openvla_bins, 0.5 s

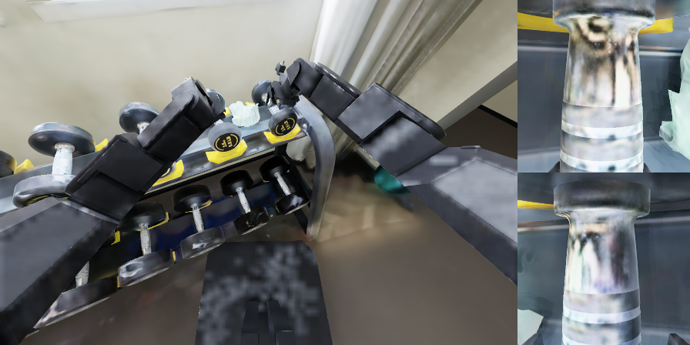R 57 -264 580, -45 22 87, 86 -14 49, 57. L -148 -188 525, 12 1 99, 87 -49 -10, 32. Base. Camera 421, 1 -51 -86

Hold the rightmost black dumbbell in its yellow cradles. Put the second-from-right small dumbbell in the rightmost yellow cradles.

127 131 127 128 128 128 39 128 128 128 128 128 128 0 128 128 128
